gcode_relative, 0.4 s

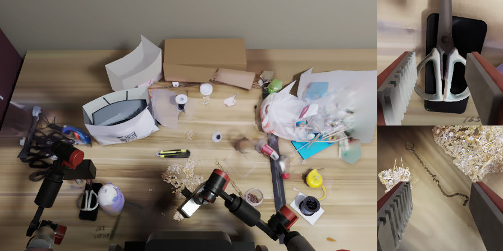R 301 2 100, 21 20 -96, 73 -68 2, 38. L 384 444 96, -7 1 -100, 3 -100 -1, 33. Camera -25 -7 1328, 48 1 -88, 0 -100 -1

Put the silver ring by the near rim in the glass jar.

T1 G91 G1 X-30.5 Y85.6 Z-48.0 A-5.0 B5.9 C-0.8 S36.2
T2 G91 G1 X0.0 Y0.0 Z0.0 A0.0 B0.0 C0.0 S34.3
